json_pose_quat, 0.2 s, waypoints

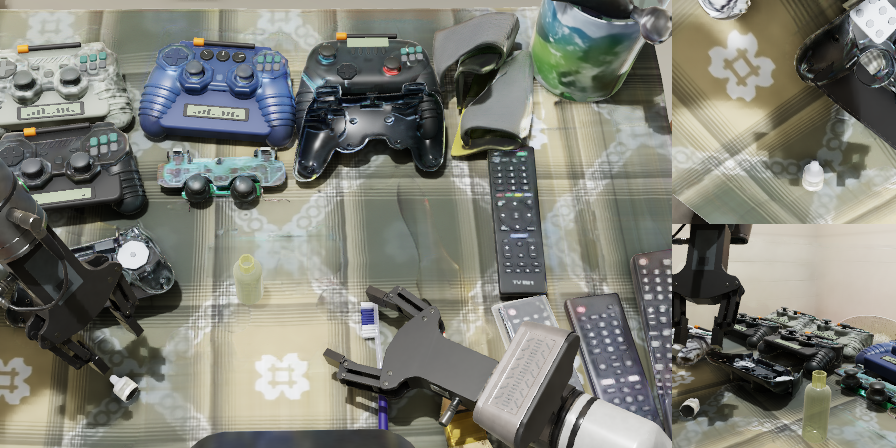R 305 -55 42, 53 77 -35, 82 -57 0, 66. L 281 162 97, -30 -37 -88, 78 -63 0, 35. Camera 12 6 873, 43 -4 -90, -3 -100 3
{"right": {"position": [0.305, -0.055, 0.042], "rotation": [0.264, -0.728, -0.383, -0.504], "gripper": 0.066}, "left": {"position": [0.281, 0.162, 0.097], "rotation": [0.105, 0.876, 0.416, -0.222], "gripper": 0.035}}

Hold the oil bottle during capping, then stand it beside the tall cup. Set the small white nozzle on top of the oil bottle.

{"right": {"position": [0.308, -0.049, 0.041], "rotation": [0.264, -0.728, -0.382, -0.504]}, "left": {"position": [0.279, 0.162, 0.092], "rotation": [0.106, 0.875, 0.417, -0.222], "gripper": 0.034}}
